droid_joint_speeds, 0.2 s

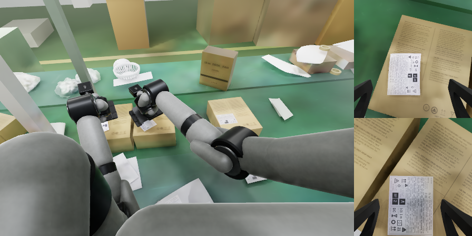R joints -20 -31 -29 -58 -5 62 0, 579 200 121, 41 33 -85, 63 -78 0, 74. L joints 5 -1 23 -128 0 79 0, 539 364 172, 63 27 -72, 40 -92 0, 90. Torso joints 668. Base. Camera 63 59 640, 70 1 -71, 0 -100 -1

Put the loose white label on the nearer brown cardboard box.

[0.01, 0.14, -0.17, -0.71, 0.25, 0.49, 0.12, 0.16, 0.00, 0.00, 0.00, 0.00, 0.00, 0.00, 0.00, 0.00, 0.000, 0.000, 0.000, 0.01]
